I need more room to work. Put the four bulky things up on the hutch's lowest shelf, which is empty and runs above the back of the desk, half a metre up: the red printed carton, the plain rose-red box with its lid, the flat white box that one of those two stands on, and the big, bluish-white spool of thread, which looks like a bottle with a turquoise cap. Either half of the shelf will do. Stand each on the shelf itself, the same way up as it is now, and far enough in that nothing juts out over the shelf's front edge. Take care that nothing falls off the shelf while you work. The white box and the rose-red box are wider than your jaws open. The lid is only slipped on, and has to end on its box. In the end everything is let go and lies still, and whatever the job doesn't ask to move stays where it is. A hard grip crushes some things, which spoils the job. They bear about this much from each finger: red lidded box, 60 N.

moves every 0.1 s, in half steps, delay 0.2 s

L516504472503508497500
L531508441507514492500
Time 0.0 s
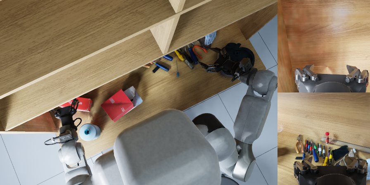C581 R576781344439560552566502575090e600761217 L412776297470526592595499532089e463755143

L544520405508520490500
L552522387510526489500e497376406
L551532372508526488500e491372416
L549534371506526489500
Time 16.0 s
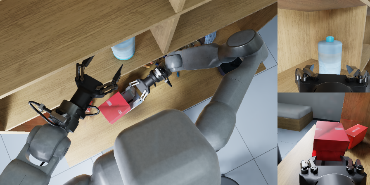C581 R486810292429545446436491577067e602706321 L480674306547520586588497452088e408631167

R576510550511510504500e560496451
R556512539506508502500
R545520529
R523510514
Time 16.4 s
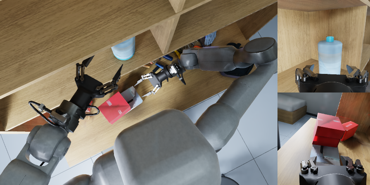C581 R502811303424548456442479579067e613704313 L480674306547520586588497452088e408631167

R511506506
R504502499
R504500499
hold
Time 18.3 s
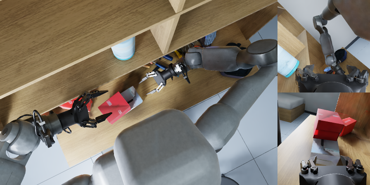C581 R505812305423548457443479579067e615704312 L478709275584538539507564423088e389660164

L510628465510504491500
L506634470508500488500
L504636472507492492500
L501638473505484498500
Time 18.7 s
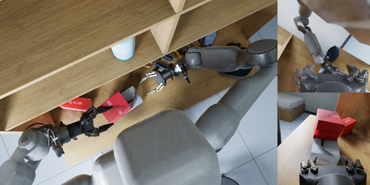C581 R505812305423548457443479579067e615704312 L479740266587533537500574433088e384678162

L502638469511474504500
L500640468516466508500
L501638460521460512500
L499636461526452516500
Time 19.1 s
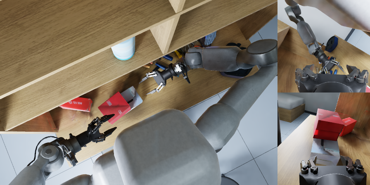C581 R505812305423548457443479579067e615704312 L478768262577531555508582444088e382689164

L494626462529450519500
L490620467532448524500
L484606484529452525500
L484594497528458523500
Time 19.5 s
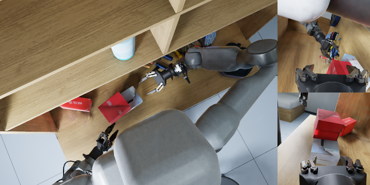C581 R505812305423548457443479579067e615704312 L475792258546522586510595471088e387712161

L476568519526468517500e589604457
L475552529519478513500e581576463
L475526523510486508500
L489512507
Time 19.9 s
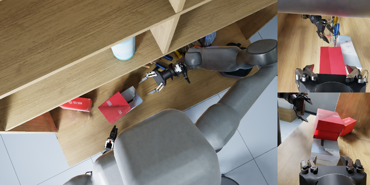C581 R505812305423548457443479579067e615704312 L474804259524510596504599488088e400734155

hold
hold
hold
hold
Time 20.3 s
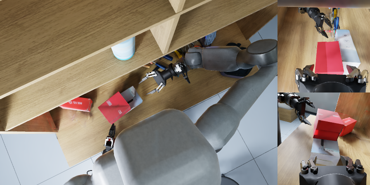C581 R505812305423548457443479579067e615704312 L472807261520508598502600491088e405739153

L493498514510500497500
L487496531518500496500
L482502540513500498500
L482506540e515514499
L490502524e511506493
L495500509
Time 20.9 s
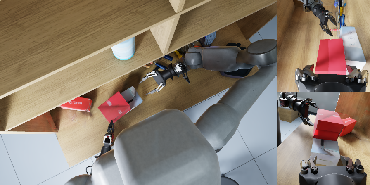C581 R505812305423548457443479579067e615704312 L470806267520499598504600500088e407742154

L501502498498500499472
L501502498498500499472
L500502500498500499480
L500500500500500500482
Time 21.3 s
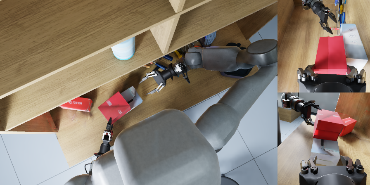C581 R505812305423548457443479579067e615704312 L469806269520499598504600500079e409743154

L500502500500500500481
L500502500500500500481
L500500500500500500481
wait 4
L500472500
L500446500
L499410510499520497490
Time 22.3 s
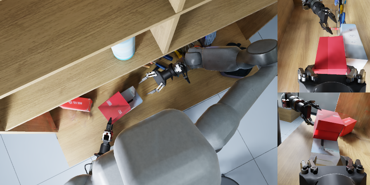C581 R505812305423548457443479579067e615704312 L468805269520500598503600499080e406739154

L497392520497538497490
L482368528497552503490e396356536
L483358526492562504490e406330543
L472350513490560509490
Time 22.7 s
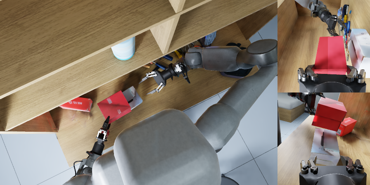C581 R505812305423548457443479579067e615704312 L467787270543505590504600493080e393719158

L470350500491554514490
L472356482491544514490
L469358474493534514490
L472366460495522513490
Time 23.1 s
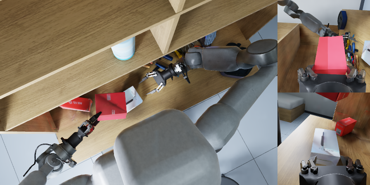C581 R505812305423548457443479579067e615704312 L460759270573517566492598484080e384679167

L470370451498514512490
L472380441501502509490
L469388443506494508490
L474404448509490505490
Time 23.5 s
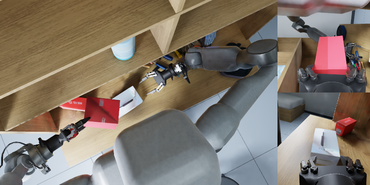C581 R505812305423548457443479579067e615704312 L453732261578524558482597484080e399639172

L475414462511488506490
L480416472514486503490
L485414478518486504490e610486428
L491414484520488503490e604508416
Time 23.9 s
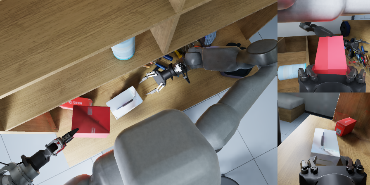C581 R505812305423548457443479579067e615704312 L448715253574523564480597489080e422622167

L494406492525488500490
L489412502522488497490
L483418511520486497490e563528442
L464430523517482495490e535536442
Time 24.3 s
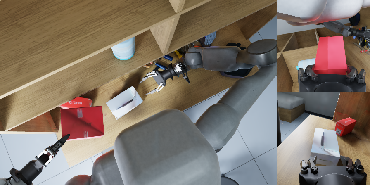C581 R505812305423548457443479579067e615704312 L446698250567513573479598501080e442621155

L448438533515480495490
L432460536506478489490
L424474535499478485490e481504500
L418488528494480481490e470506500
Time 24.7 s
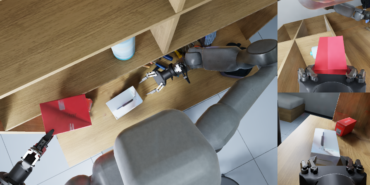C581 R505812305423548457443479579067e615704312 L438684255557502582484598509080e448624148

L416492523492482480490
L425508514488486479490
L440516509488490481490
L467510503493496489490e478504503
